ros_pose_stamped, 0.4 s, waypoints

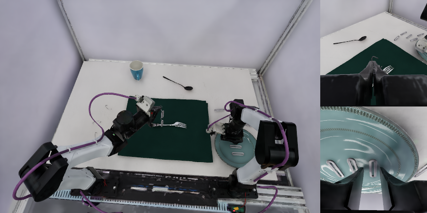R 238 -353 21, -3 0 -100, 99 -10 -3, 32. L 293 32 218, 73 -68 -2, -68 -73 0, 1. Camera -162 28 930, 55 0 -84, 1 -100 1
right_pose: {position: {x: 0.2384, y: -0.3533, z: 0.0214}, orientation: {x: -0.740, y: -0.672, z: 0.012, w: 0.013}}
right_gripper: {position: 0.0322}
left_pose: {position: {x: 0.2926, y: 0.0318, z: 0.2184}, orientation: {x: 0.665, y: -0.263, z: 0.650, w: 0.257}}
left_gripper: {position: 0.0007}

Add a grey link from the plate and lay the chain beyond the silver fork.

right_pose: {position: {x: 0.2401, y: -0.3524, z: 0.0194}, orientation: {x: -0.742, y: -0.671, z: 0.008, w: 0.007}}
right_gripper: {position: 0.0261}
left_pose: {position: {x: 0.2927, y: 0.0318, z: 0.2185}, orientation: {x: 0.665, y: -0.263, z: 0.650, w: 0.257}}
left_gripper: {position: 0.0000}
